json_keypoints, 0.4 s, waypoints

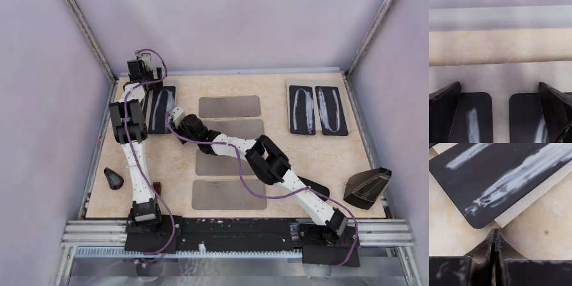R 396 285 19, 51 77 -39, 83 -56 0, 0. L 645 436 40, 81 4 -59, 5 -100 0, 90. Camera -190 39 984, 48 7 -87, 7 -100 -4
{"right": {"points": [334.2, 193.1, 65.0, 387.6, 290.6, 18.5, 404.2, 279.4, 18.5]}, "left": {"points": [547.9, 430.4, 110.0, 647.7, 380.9, 39.5, 641.9, 490.3, 39.6]}}

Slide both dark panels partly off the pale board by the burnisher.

{"right": {"points": [330.9, 160.7, 92.9, 380.9, 260.9, 46.5, 409.7, 241.1, 47.9]}, "left": {"points": [519.7, 425.3, 115.9, 615.7, 375.4, 40.6, 609.7, 484.4, 39.9]}}
